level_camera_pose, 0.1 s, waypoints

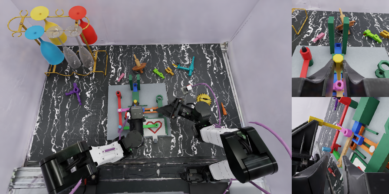R 76 718 224, -88 13 46, 32 88 36, 24. L -38 686 239, -7 -3 100, 100 -3 7, 14. Camera 839, 1 93 37, 100 -1 0
R519679306412513546532588536024 L490671310493497600600497507014

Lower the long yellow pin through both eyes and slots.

R519680306412514546532588536024 L491674310494499600600499506000
